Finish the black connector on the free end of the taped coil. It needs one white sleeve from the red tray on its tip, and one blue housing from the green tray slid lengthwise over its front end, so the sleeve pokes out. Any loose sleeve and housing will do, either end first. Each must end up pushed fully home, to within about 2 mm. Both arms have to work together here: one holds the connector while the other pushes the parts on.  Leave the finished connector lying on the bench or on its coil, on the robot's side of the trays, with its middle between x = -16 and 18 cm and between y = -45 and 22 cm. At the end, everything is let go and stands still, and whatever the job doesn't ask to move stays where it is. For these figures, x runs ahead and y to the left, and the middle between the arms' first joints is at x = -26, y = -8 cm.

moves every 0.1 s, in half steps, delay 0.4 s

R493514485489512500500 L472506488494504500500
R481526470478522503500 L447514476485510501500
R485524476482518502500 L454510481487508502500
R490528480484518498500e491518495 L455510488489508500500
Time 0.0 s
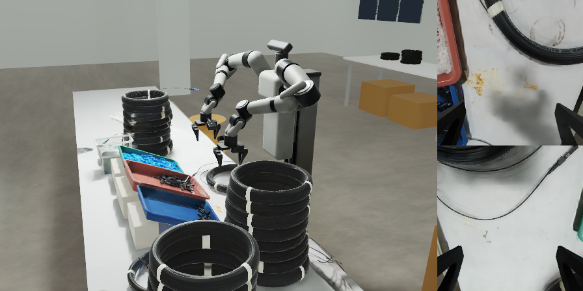C520 R484672744501600499406501465089e514586814 L512672656499600498593502536089e580585625

R481530470478524501500e489520494 L444514478485510499500
R477518475482518504500 L452510480487508500500
R483520470480516501500 L454508487489510500500
R478526467476524502500 L444512480485512501500
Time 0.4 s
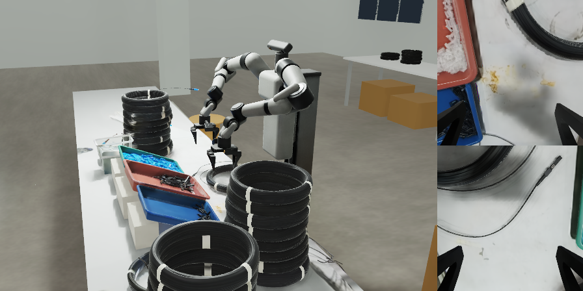C520 R482676739500599488403498477089e513590814 L504674653498600491595505531089e575588626

R483524477483518500500 L454512481487508500500
R490526475483518500500 L454510487487508500500
R481528465476524502500e494528494 L444514478485512501500
R482522474482518502500e494518494 L456510482487508500500
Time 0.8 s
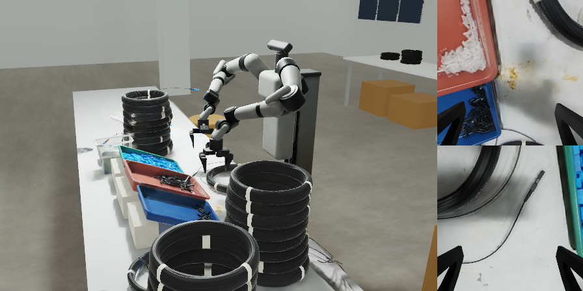C520 R478680734497597475401494491089e511594813 L494677648498598482597507525089e567590627

R487524478483518500500 L457512484487508500500e462504518
R478524467476524502500 L444516480485510499500
R483524477482520502500 L452510480489508502500
R493530485485518499475 L457514489489510502477
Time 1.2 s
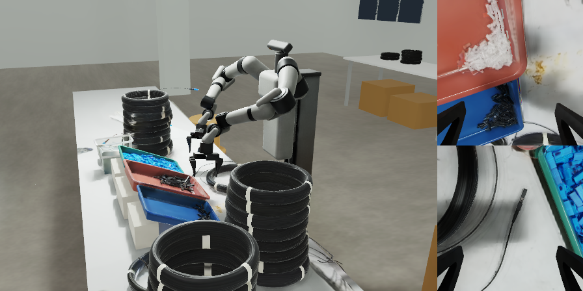C520 R475686728492592463400494507089e511601813 L484679644496596473598510519089e559593630

R486524480482518502475 L457522489487510502477
R483526481482518502487 L460528488487508500488
R495518492489512500500 L483524500494506498500
R492512493490510503463 L490524498496504499471
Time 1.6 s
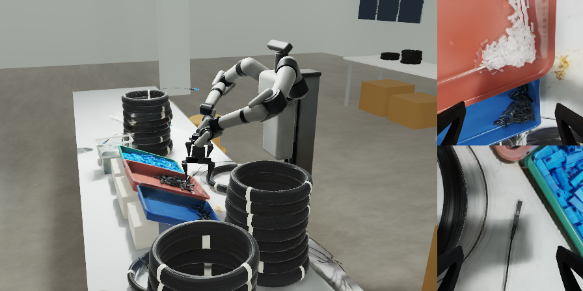C520 R473691724487588453402496520084e511607812 L476682640495593465599510513084e552595634

R488510493490510503462 L488522493494504500470
R489514494491512501475 L486524493494504500481
R493512495491510501500 L487520500496506499500
R491508495493508502500 L491518501
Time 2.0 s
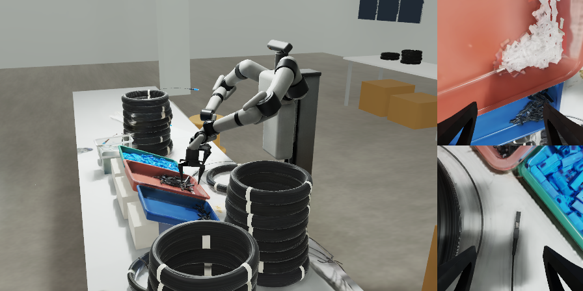C520 R472695720482583447405498530057e512613812 L469685638492591459599512507059e547598637

R490506498495506502500 L492514497496502501500
R491504497495506502500 L492514497
R491504497495506502500 L494514500497502501500
R490504498495506502500 L494514498498502499500
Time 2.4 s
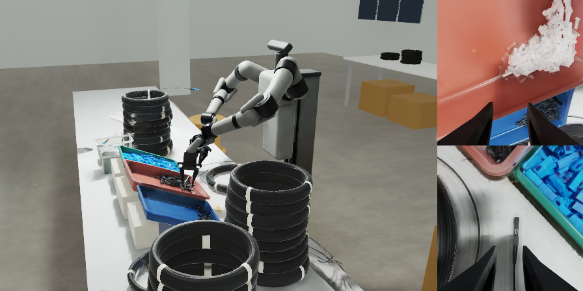C520 R472698719479580443406500535025e513616812 L466688637492589456599512504033e545600639

R490504498495506502500 L495512496496502499500
R492500499 L496508499
R492498499 L499506502
R491496501 L504506501
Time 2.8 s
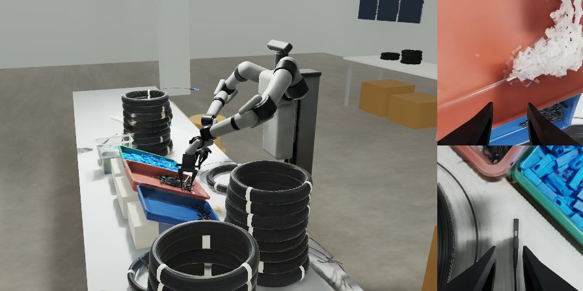C520 R471700719477578442407501538025e513618812 L465690636491588454599512503033e544602640

R491496501 L505506498
R491496501 L505506498
R491496501 L503504499
R493498502 L503504499
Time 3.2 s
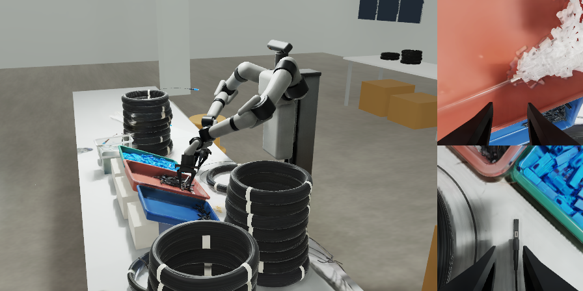C520 R471700718476577441408502539025e514618812 L464690636490588453599512502033e543602641

hold
hold
hold
hold
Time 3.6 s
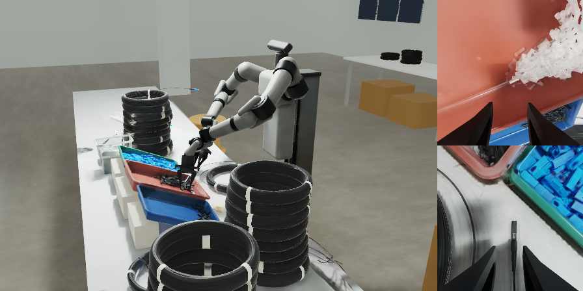C520 R471700718475577441408501540025e514618812 L464691636491588453599512502033e543603641

hold
R496516499502500501496 L503514503500500500490
R494528498 L506526506500500500490
R497526497 L505528508502500501494
R500518494 L502524511502502501494
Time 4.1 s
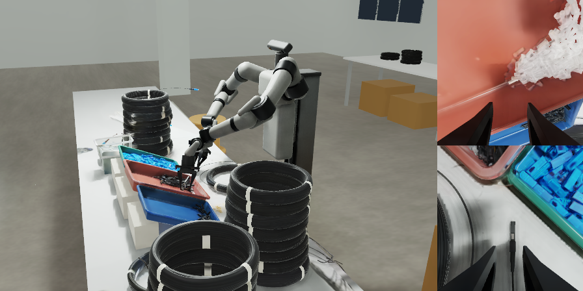C520 R470700718475577441408501540025e514619812 L464691636491588453599512502033e543603641

R498514493 L499516508499500502494
R500516494 L498514506
R503512492498498499500 L499512508
R502508494 L499510504
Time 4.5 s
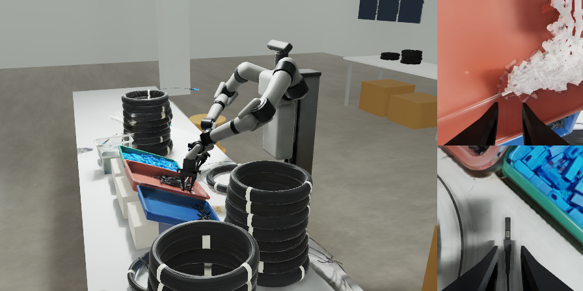C520 R469705719474577442409500541021e514621811 L466696637491588453599511502021e543606641

R502506494 L496510501
R502506494 L495508502
R504506495 L496504505
R504508495e508516501 L494498506
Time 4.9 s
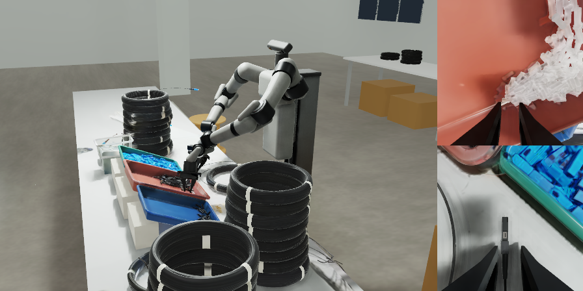C520 R468707719474577442409500542021e514623810 L466698637491588453599511502017e542607642

R504506495e508516501 L492498504
R508504495 L495498502
R512500491 L496498501
R509500493 L497498501
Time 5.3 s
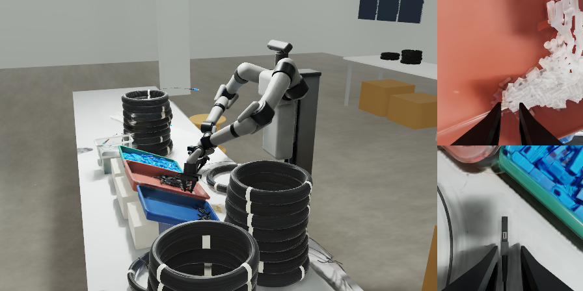C520 R468708719473577442409500542021e514624810 L466700637492588453599511502017e542608642

R509500493
R506498496
R503500497
hold
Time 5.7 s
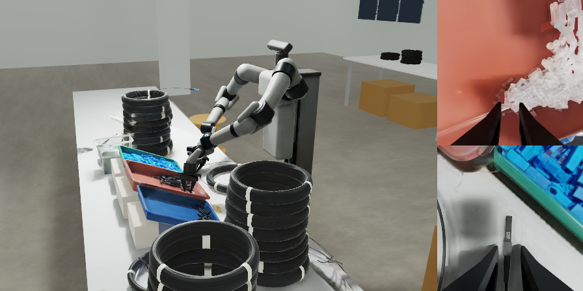C520 R467709719473577442409500542021e515626810 L466700637491588453599511502017e542608642

hold
hold
R502502501500500500479
R502500501500500500479
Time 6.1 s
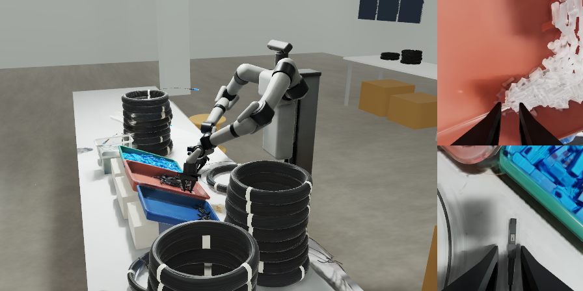C520 R468708718474576441409500541021e515626810 L466700637491588453599512502017e542608642

R500500500500500500492
R499500502500502500494
R500500500500502500494
R500502500500500500494
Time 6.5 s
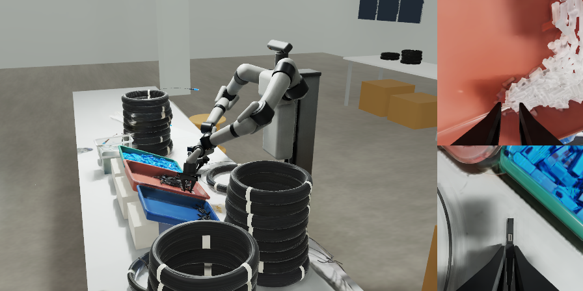C520 R468709718474576441409500541008e515626810 L466700637491588453599512502017e542608642

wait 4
L498504499500500500495
L494506500500500500495
L496506501500500500495
L498508499
L499510497
L499512497
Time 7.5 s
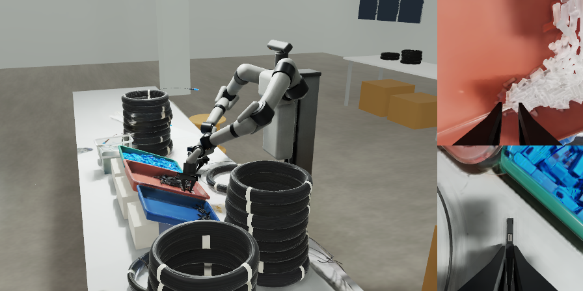C520 R468709718474576441409500541007e515626810 L465700637491588453599512502014e542609642

L499512497
L498506499
L501506498
L503506499501500498495
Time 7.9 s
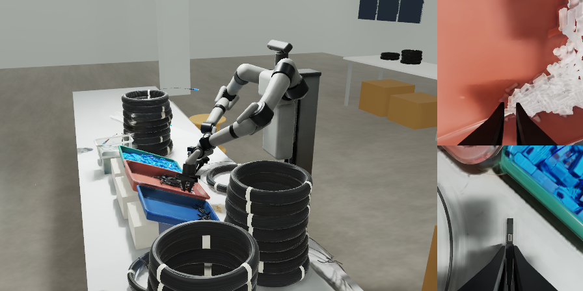C520 R468709718474576441409500541007e515626810 L465701637491588453599512502011e541610643

L503504499501500498495
L505506498501500498495
L505504498
L504504499
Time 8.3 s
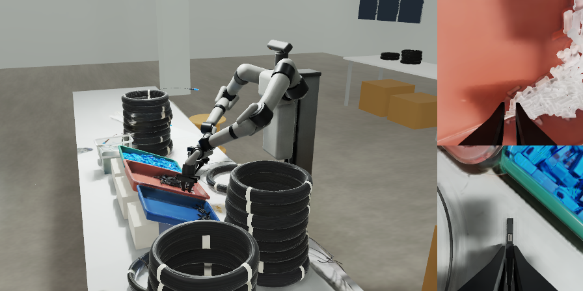C520 R468709718474576441409500541007e515626810 L464702637490588453599512502009e541610644

L504504499
L503504499500500500508
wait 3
R499484502 L506494502
R501470503 L509486503
R506460500490500486493 L511472506498502499500
R501458503484502475493 L505460508498504499500
R499456504479502469493 L501438515498510499500
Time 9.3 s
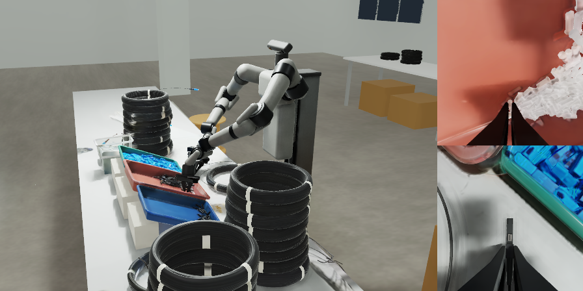C520 R468709718474576441409500541007e515626810 L464702637490588453599512502002e541610643

R497454503479500471493 L501424522498514499500
R501456503477500468493 L502420524497514497500
R501456504477500468493 L502420524497516497500
R499458504479502469493 L504424529497516497500
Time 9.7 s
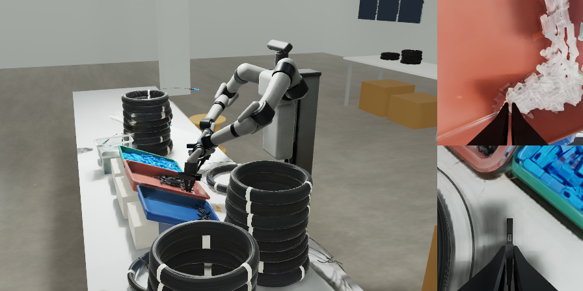C520 R471704718484575436410516540007e515622812 L466699640490588454599511498002e543607642

R499458504479502471493 L506426532497516497500
R504458501477500470493 L508434541497518497500
R508462503477500468493 L510440548499518497500
R508464501480500467494 L513450553499518496500
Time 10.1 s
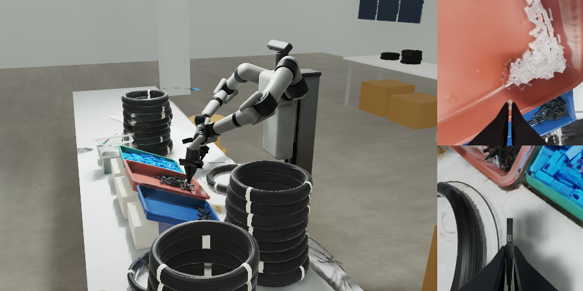C520 R474696718501566425417542536007e515617814 L467686645487588454599508487002e545597639

R509464499480500467494 L513456558498518495500
R508462495477500468494 L517464564497518497500
R512462491477502468494 L515470569497518497500
R515464488477502468494 L515474576497518497500
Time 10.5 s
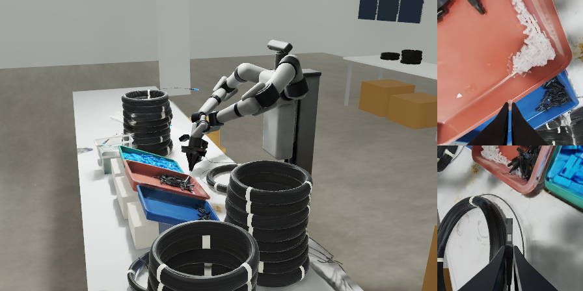C520 R476690718514551416429565528007e515615815 L469675654484588455597505475002e546589639

R517466487476500468494 L511474574499518497500
R520470486476500468494 L512474572498520499500
R522470487476500466494 L513474571496518499500
R523468485476500466494 L516476574497518497500
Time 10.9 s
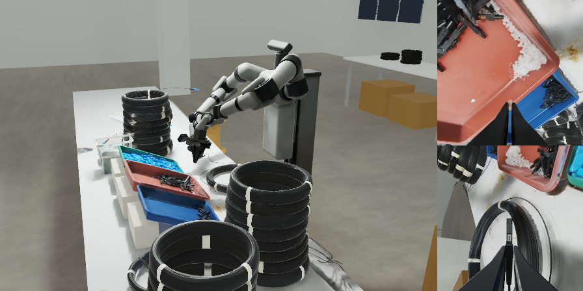C520 R479684718524535409447583518007e514615815 L473671666483588456593500464002e545585640

R523470485476500468494 L513474575498518499500e477470534
R523470485476500468494 L515480569498518499500e477468534
R524470485476500466494 L517484566498516499500
R512480490484502479494 L510488542498510499500
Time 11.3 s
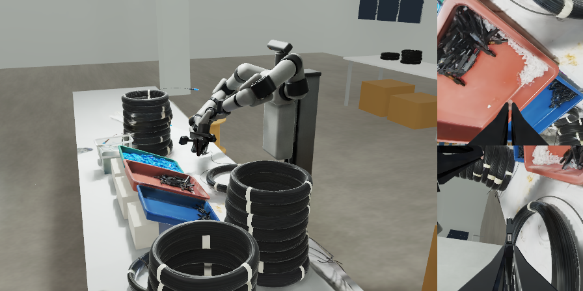C520 R484679716530512405471596503007e515619814 L477667681481589458588496452002e542582645

R514480490484500479494 L512494526
R519474490480500472494 L513498517
R524472485476500466494 L513500522
R524474487477500468494 L515500524e489482524
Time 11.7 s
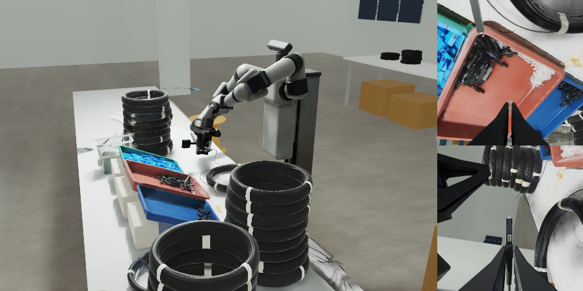C520 R488675714530495405488599491007e515623812 L479665692477588459583495444002e538579649

R516480491485500477494 L511500517e493480521
R504486495493500491494 L507496515
R497490497 L503496514
R496492499 L506498513
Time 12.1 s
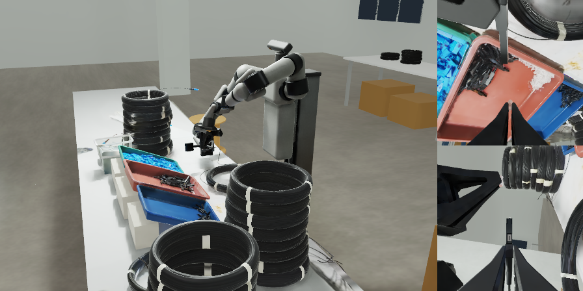C520 R492671712528478407507597479007e516626811 L481666695478588459582494444002e537579651

R496492499 L506498506
R496492499 L506498506
R498492499 L507500509e495486513
R498494499 L509500512e494486517
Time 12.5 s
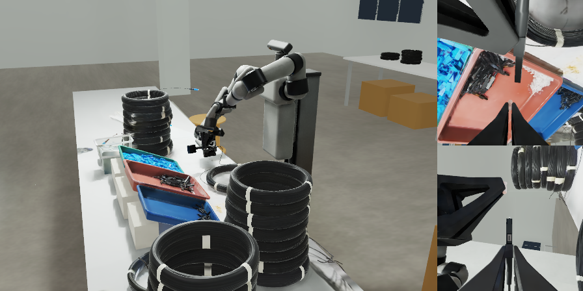C520 R494670711526472408513596475007e516628810 L483667698478588459582494443002e535578654

R498496499 L504496512
L502494507
L503496503
L502496501
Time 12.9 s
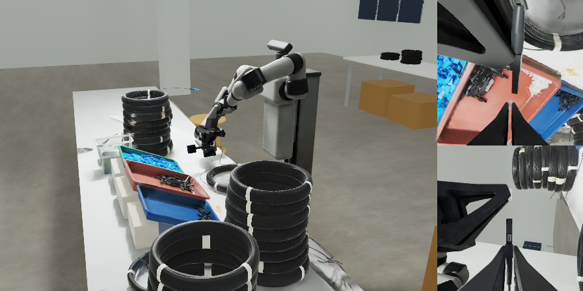C520 R493670711526472408514596474007e516628810 L485668699478589459582494443002e534578655

L502496501
L502496501
hold
hold
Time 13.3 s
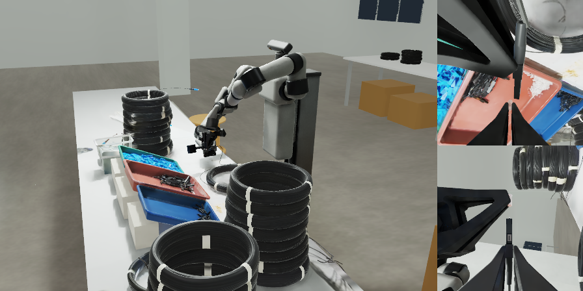C520 R493670711526471408514596474007e516628810 L485668700478588459582494443002e534577657

hold
hold
hold
hold
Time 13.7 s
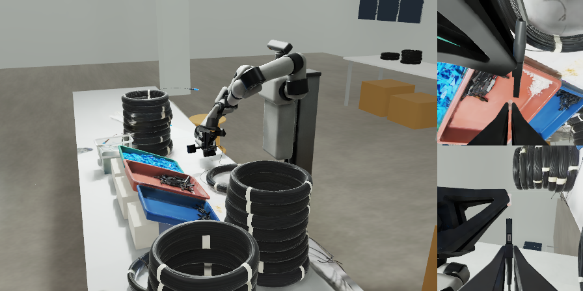C520 R493670711526471408514596474007e516628810 L485668700477588458582494443002e534577657

hold
L504500501
L508500503
L508500503
L508500503
L508500503
L506500502
hold
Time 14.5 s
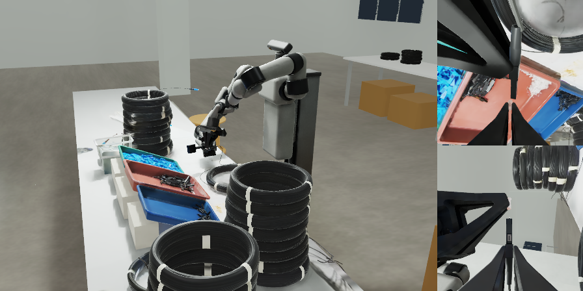C520 R493670711526471408514596474007e516628810 L486668700477588459582494443002e534576657

hold
hold
hold
L501500503
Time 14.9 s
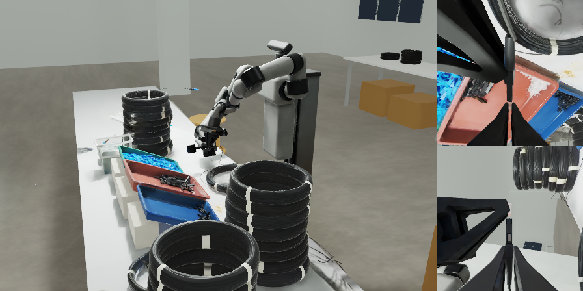C520 R493670711526471408514596474007e516628810 L487668701477588459582495443002e533576657

L502500505
L504500508
L504500508
L504500508
L505500508
L502500505
hold
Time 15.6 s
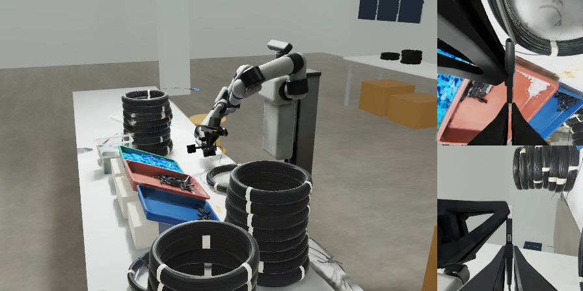C520 R493670711526471408514596474007e516628810 L487668702477588459582495443002e533576658

hold
hold
L501500503500500500514
L501500503500500500514
